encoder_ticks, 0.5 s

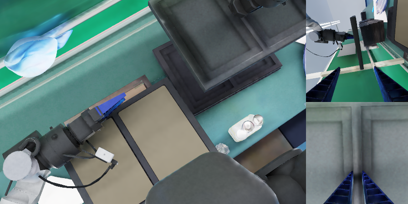R joints 8 -142 -2 -91 -142 54 -90, 421 -426 389, 36 -1 -93, -3 -100 0, 21. L joints -42 59 -41 -105 157 37 -77, 376 -29 377, 6 -100 0, 18 1 -98, 74. Camera 146 22 1124, 23 -15 -96, -53 -85 0
2142,435,2025,1015,433,2667,1026,21,1572,2720,1584,849,3835,2464,1176,74

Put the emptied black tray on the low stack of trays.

2164,439,2014,1047,425,2685,1009,4,1572,2720,1584,849,3835,2464,1176,75
